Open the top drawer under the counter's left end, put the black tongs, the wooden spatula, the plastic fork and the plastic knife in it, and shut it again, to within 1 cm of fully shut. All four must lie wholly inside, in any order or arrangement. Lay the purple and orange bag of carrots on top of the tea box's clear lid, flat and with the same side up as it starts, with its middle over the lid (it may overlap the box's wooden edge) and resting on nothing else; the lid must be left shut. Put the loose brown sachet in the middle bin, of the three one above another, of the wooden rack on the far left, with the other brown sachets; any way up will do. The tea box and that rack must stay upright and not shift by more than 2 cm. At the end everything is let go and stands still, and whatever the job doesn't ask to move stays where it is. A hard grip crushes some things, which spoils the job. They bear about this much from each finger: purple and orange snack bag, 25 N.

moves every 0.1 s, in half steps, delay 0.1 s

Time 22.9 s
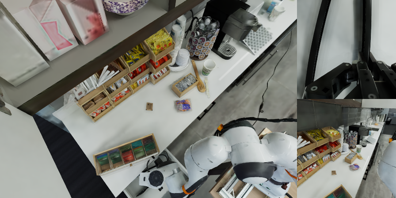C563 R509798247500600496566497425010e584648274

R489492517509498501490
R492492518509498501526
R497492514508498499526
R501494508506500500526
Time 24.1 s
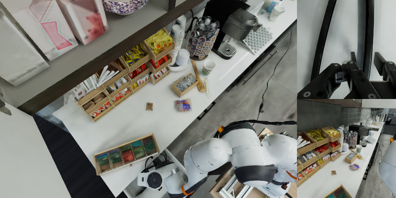C563 R507797249500600500567501426035e584648273

R506500498
R504500499
hold
hold
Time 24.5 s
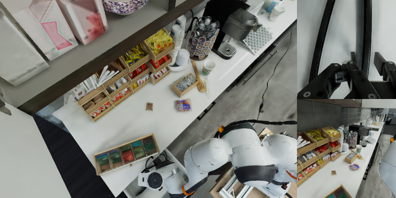C563 R508797249500600500567500426035e585647272

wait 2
R502478495498506501500
R507456491498512501500
R517410481498524501500
R527370469498534501500
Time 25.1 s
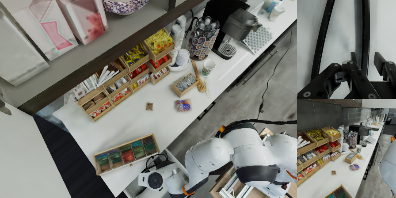C563 R508793249499600501563501423035e587642272

R548336480497546499493
R570318498499554498493
R599346549501560497494
R620380595501562497500
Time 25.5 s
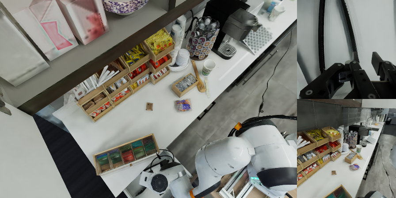C563 R512770247498600500542501409028e596627271

R634426634499566496500
R633456656497568499500
R624472659496572501500
R615478652498572505500
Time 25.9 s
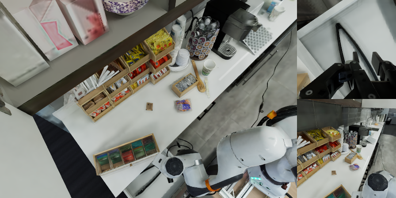C563 R532762270502600502510501400028e610612274

R606476644498574505500
R600474640498574507500
R596472642498574507500
R595470644498574507500
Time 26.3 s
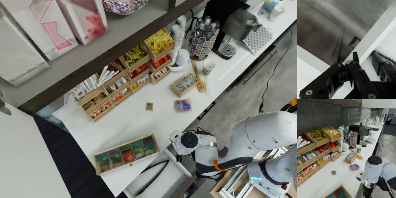C563 R549760293503600501472502404028e620605278

R594470647500574506500
R591472650501574508500
R589472651503574508500
R587474651503572508500
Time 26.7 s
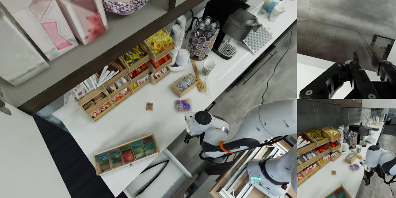C563 R568757319503600500434502425028e629602283

R588474653502572506500
R587476656502570506500
R587476658502568506500
R585476658499566504500
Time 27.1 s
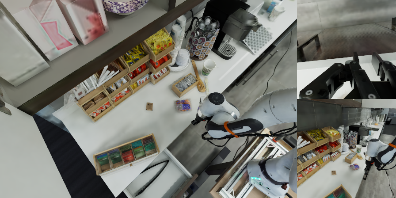C563 R583754339502600501413502450028e634600286

R582476662499564504500
R582476666499560503500
R577482664499554503500
R573488661498550501500
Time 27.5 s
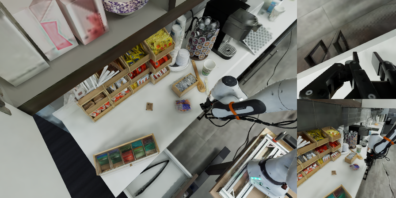C563 R599750361500600501402500480028e639601291

R558508643498540501500
R546522626497530499500
R521540592497518499500e477546572
R505550566497508499500e475546566
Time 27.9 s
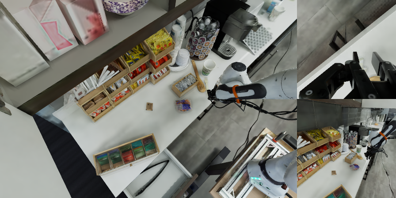C563 R611750379501600501400501500028e639603297

R489544545
R482532532
R477520530
R478512527
